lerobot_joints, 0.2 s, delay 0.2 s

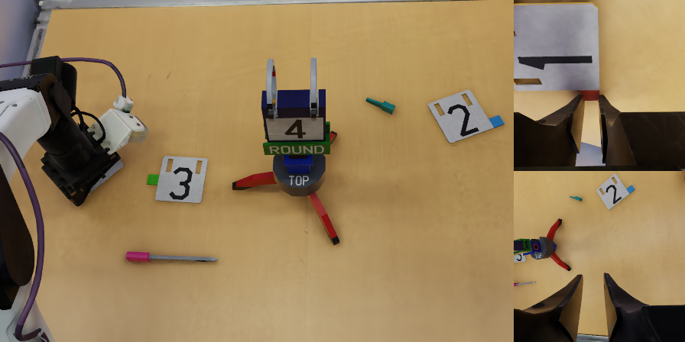R joints 0 67 85 -57 -8 24, 298 -260 312, 75 15 -64, -15 -91 -39, 24. L joints 9 120 86 -56 0 54, 361 395 13, 1 0 -100, -70 -72 -1, 17. Camera 2 -2 854, 43 12 -90, 6 -99 -10
{"right_j1.pos": 0.0, "right_j2.pos": 67.5, "right_j3.pos": 85.4, "right_j4.pos": -57.4, "right_j5.pos": -8.2, "right_j6.pos": 24.1, "right_grip.pos": 29, "left_j1.pos": 9.1, "left_j2.pos": 119.6, "left_j3.pos": 86.2, "left_j4.pos": -56.4, "left_j5.pos": 0.2, "left_j6.pos": 53.7, "left_grip.pos": 20}

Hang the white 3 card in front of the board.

{"right_j1.pos": 0.0, "right_j2.pos": 67.5, "right_j3.pos": 85.4, "right_j4.pos": -57.4, "right_j5.pos": -8.2, "right_j6.pos": 24.1, "right_grip.pos": 30, "left_j1.pos": 9.0, "left_j2.pos": 119.3, "left_j3.pos": 85.9, "left_j4.pos": -56.5, "left_j5.pos": 0.1, "left_j6.pos": 53.6, "left_grip.pos": 41}
